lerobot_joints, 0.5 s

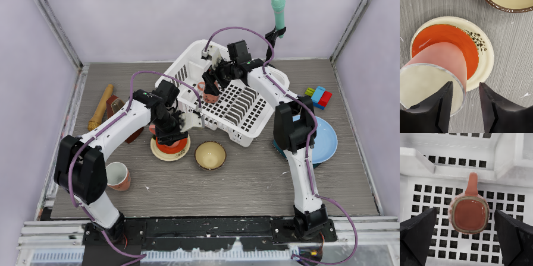R joints 21 135 119 -29 -31 -27, 532 -21 106, 38 70 -60, 88 -48 0, 74. L joints -29 97 78 -57 14 54, 293 123 108, 9 -32 -94, -99 -10 -6, 35. Camera -166 8 944, 50 2 -87, -1 -100 -2
{"right_j1.pos": 21.0, "right_j2.pos": 134.9, "right_j3.pos": 119.2, "right_j4.pos": -29.0, "right_j5.pos": -31.1, "right_j6.pos": -27.4, "right_grip.pos": 83, "left_j1.pos": -29.3, "left_j2.pos": 97.2, "left_j3.pos": 78.2, "left_j4.pos": -56.8, "left_j5.pos": 13.6, "left_j6.pos": 53.7, "left_grip.pos": 39}

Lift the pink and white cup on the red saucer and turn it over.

{"right_j1.pos": 20.2, "right_j2.pos": 130.8, "right_j3.pos": 119.4, "right_j4.pos": -33.3, "right_j5.pos": -31.1, "right_j6.pos": -27.4, "right_grip.pos": 82, "left_j1.pos": -29.3, "left_j2.pos": 97.2, "left_j3.pos": 78.2, "left_j4.pos": -56.8, "left_j5.pos": 13.7, "left_j6.pos": 53.7, "left_grip.pos": 40}
